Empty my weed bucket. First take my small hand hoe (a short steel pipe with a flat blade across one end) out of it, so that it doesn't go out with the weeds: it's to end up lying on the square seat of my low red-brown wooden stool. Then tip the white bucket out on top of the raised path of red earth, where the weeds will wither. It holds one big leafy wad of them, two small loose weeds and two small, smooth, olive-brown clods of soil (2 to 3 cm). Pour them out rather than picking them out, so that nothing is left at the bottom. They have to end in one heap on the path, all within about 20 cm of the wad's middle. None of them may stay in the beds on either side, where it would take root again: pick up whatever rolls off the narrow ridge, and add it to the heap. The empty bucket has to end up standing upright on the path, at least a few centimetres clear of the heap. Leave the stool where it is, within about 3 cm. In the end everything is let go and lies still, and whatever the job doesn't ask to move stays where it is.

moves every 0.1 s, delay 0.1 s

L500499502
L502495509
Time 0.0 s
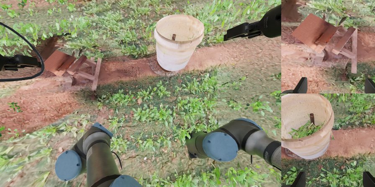C568 R584583342494585552599500510088 L388589319493588546599500513087

L504490519499501500500
L508485531498503499500
L512483542497503499500
L519482554497503499500
L529482565497503500500
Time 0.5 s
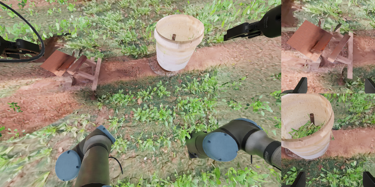C568 R584583342494585552599500510088 L392583331496590544599500510087

L542485576498504500500
L558489585499505501500
L575495590499505501500
L595501590500504501500
L614509586501504501500
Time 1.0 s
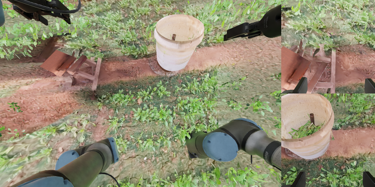C568 R584583342494585552599500510088 L417578368498591542600501503087

L632516577502504501500
L646523564503504500500
L596516536502503500500
L600520525502503500500
L615524518503503500500
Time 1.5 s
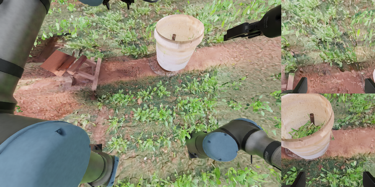C568 R584583342494585552599500510088 L472585396500589545600502498087

L603522513503502499500
L596523503503502499500
L602525495503502498500
L630533488504503498500
L604528483503502498500
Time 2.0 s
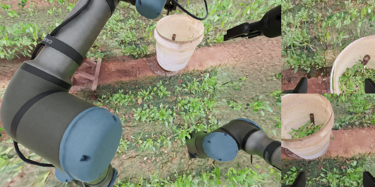C568 R584583342494585552599500510088 L522597398503587549600500494087

L578522483502502499500
L548514488
L521507495
L505502499
hold
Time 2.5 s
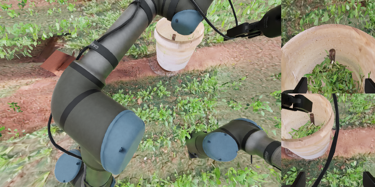C568 R584583342494585552599500510088 L549604392505586551600499492087

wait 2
L503520513497500500500
L506564539490500501500
L506604559484500501500
L502601551484499501500
L500555525491500501500
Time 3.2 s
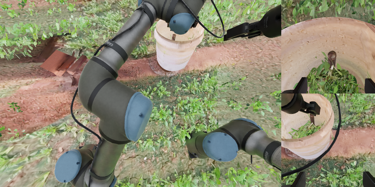C568 R584583342494585552599500510088 L551628406504592539600499492087

L500516507
hold
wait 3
L500502500
L500504501
L500508503501499500486
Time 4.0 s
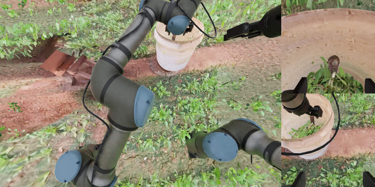C568 R584583342494585552599500510088 L551637410504594535600499492087

L500510504501499500486
L500513505501499500475
L500514505500500500488
L500515505500500500478
L500514505500500500489
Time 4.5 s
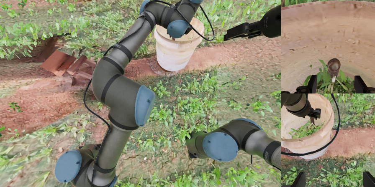C568 R584583342494585552599500510088 L551642412503593536600499493061

L500514505500500500485
L500513505500500500495
L500513505
L500512504
L500512504
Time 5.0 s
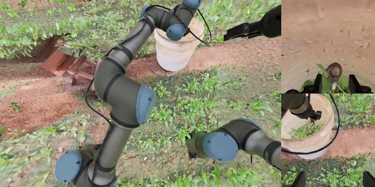C568 R584583342494585552599500510088 L551647414503593536600499493045

L500511504
L500510503
L499506503
L499503501500500500460
L499502501500500500460
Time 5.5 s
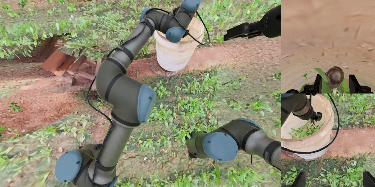C568 R584583342494585552599500510088 L551651416503593536600499493044

L500501500500500500460
L500500500500500500471
L500500500500500500476
L500500500500500500476
L500500500500500500476
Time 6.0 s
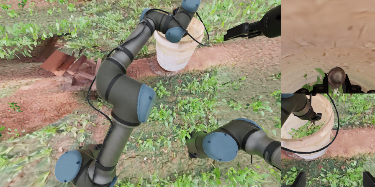C568 R584583342494585552599500510088 L551651416503593536600499493024

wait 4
L500495499
L500490498
L499479495
L499469493
L498461491
L498459491501499499490
L497452490503497498490
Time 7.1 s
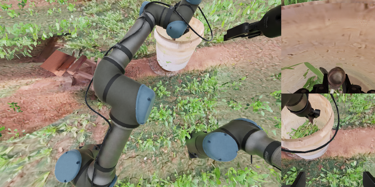C568 R584583342494585552599500510088 L550643413503593535600500493024

L496447489504495496490
L494440488506493495490
L493438487507492494490
L492435487508490493490
L492435487508490492490
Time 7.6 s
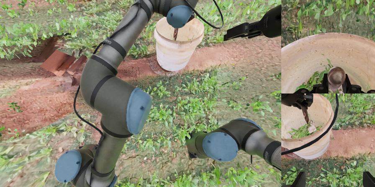C568 R584583342494585552599500510088 L548617408506590543600493502024

L491436487508490492490
L490436486508490493490
L486438483509489492490
L482440481510488491490
L477444478511487490490
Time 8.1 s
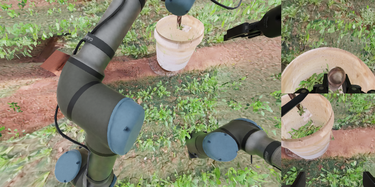C568 R584583342494585552599500510088 L542589402508583556596479517024

L475449478511487490490
L480463482508490492490
L486473487506493495490
L494487493503497498490
L497494496
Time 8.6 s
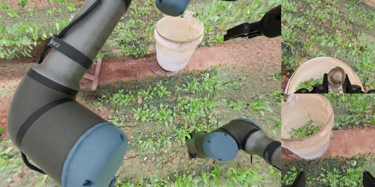C568 R584583342494585552599500510088 L534571395508574567589465528024

L500498499
L500498499
L500498499
L500498499
L500498499
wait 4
L492503503499498499490
L468510512496492498490
L432520524492484497490
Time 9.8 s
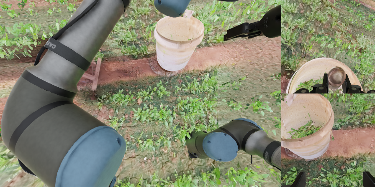C568 R584583342494585552599500510088 L532571395507574567588464530024

L396530532489475496490
L367537531487468494490
L344543522485461492490
L395529510490474495490
L389531500490471494490
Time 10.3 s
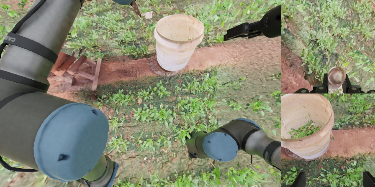C568 R584583342494585552599500510088 L479585407487585551562467571024

L369536487488464493490
L383531488489468493490
L392529475490469493490
L383533461489464492490
L396528465491468494490
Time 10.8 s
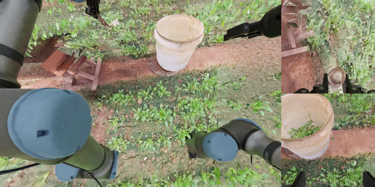C568 R584583342494585552599500510088 L429599401477594527518477596024

L411525458491469494490
L412526448491467493490
L392532429489458492490
L420525437491466493490
L444518449493474495490
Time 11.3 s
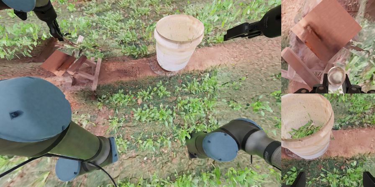C568 R584583342494585552599500510088 L383612377481598499461494592024

L467511468495484497490
L486505485498493499490
L496502496
hold
hold
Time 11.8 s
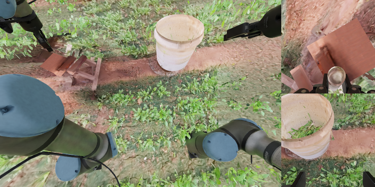C568 R584583342494585552599500510088 L371616366485598490444500583024

hold
L499503500
L498504500
L497508499500499499490
L497512499
L496515498501499499490
L496515499
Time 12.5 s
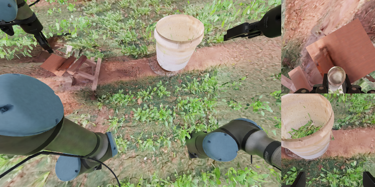C568 R584583342494585552599500510088 L370619366486599490443500582024

L494514497501500498490
L494512497501500497490
L492511494502500496490
L491509494503500496490
L490509493504500495490
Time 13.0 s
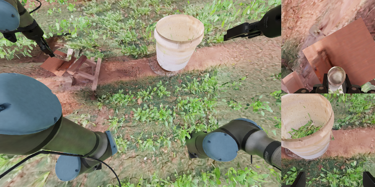C568 R584583342494585552599500510088 L367625364490599493443500582024

L490509494504500495490
L491509493504500495490
L492511493503500495490
L492512494503500495490
L493512494503500494490
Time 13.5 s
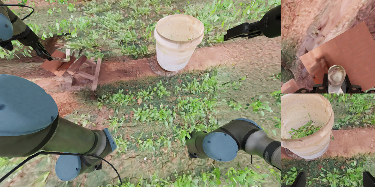C568 R584583342494585552599500510088 L363628361498600499443500582024

L494513495503500494490
L494513495503500494490
L495514495503500494490
L495514495504500494490
L495514495504500495490
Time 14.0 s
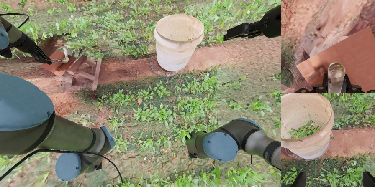C568 R584583342494585552599500510088 L359634359506600504443500582024

L495514496504500495490
L496514496503500495490
L496514497503500495490
L496515497503500495490
L497515498503500495490
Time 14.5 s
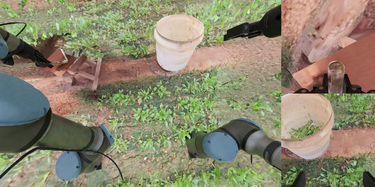C568 R584583342494585552599500510088 L357639357513599509443500582024

L498512498502500496490
L498509499501500497490
L499505499501500498531
L499503499500500499531
L500502499500500500531
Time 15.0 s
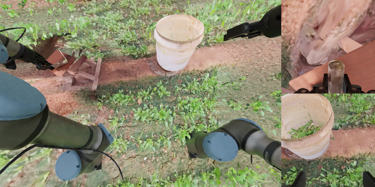C568 R584583342494585552599500510088 L356643357519597513443500582028

L500501500500500500522
L500500501500500500510
hold
hold
hold
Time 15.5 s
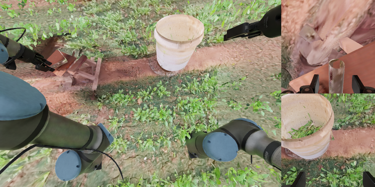C568 R584583342494585552599500510088 L356643356519597513443500582054

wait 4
L500496500
L499491499
L499480498
L499471497
L505461497
L511457496
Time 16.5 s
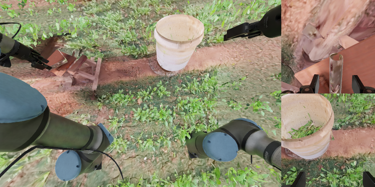C568 R584583342494585552599500510088 L356636356519597513443501582054

L520452496500500500511
L525451495500500500511
L529450495500500500517
L530450495501500500507
L531450496501500500513
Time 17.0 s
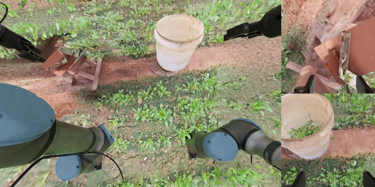C568 R584583342494585552599500510088 L366615354519597512443501582069

L531450496500500500507
L530452496500500501512
L528454495500500501506
L521465496500500500508
L515475497
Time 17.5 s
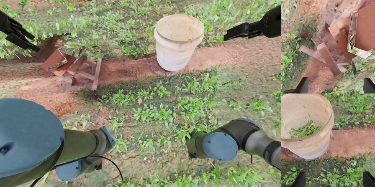C568 R584583342494585552599500510088 L379593352519597513443500582085

L507489498
L503495499
hold
hold
hold
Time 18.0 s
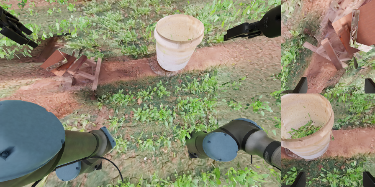C568 R584583342494585552599500510088 L382589352519597512443501582087

hold
R498500507
R493502525
R487505551501500501500
R484511575
R486520591502500502500
R490531599
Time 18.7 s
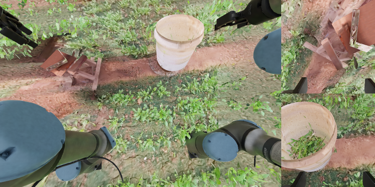C568 R580586362494585553599501510088 L382589352519597512443501582087

R496539597502500502500
R500542587
R504539569502500501500
R504527544
R503513519
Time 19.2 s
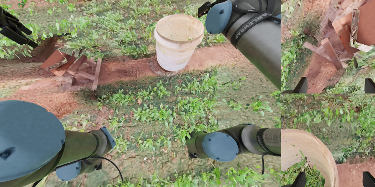C568 R579603400492583555599503510088 L382589352519597512443501582087

R500502505
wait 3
R500502500
R500504499
R499509499500500500485
R499512498500500500485
